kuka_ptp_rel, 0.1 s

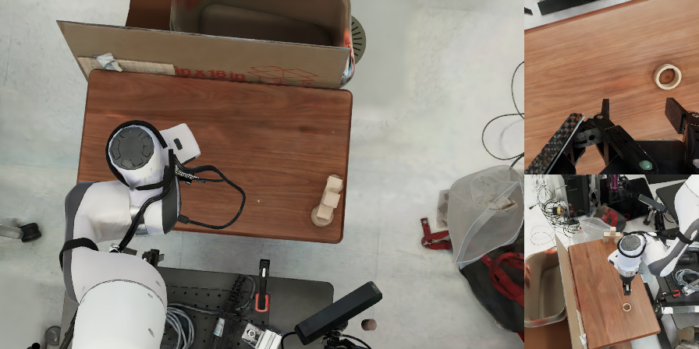R joints 12 16 -1 -128 -2 146 23, 535 110 105, 1 0 -100, 18 98 0, 65. Camera 420 -106 1411, 10 1 -99, 13 -99 0

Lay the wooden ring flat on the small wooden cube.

PTP_REL {A1 0.67, A2 0.96, A3 0.38, A4 0.84, A5 0.08, A6 -0.21, A7 0.91}
GRIP(64.8)
